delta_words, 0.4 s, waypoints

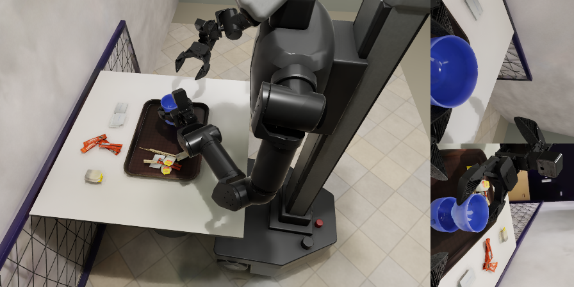R -131 878 984, -47 34 -81, -87 -1 50, 92. L -191 933 888, -44 34 83, 88 -2 47, 84. Camera 1053, 0 81 59, 100 0 0

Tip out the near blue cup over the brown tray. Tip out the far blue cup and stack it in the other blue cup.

R right 0 tipaway 0 open 1 L left 1 up 1 away 5 tipleft 1 close 15
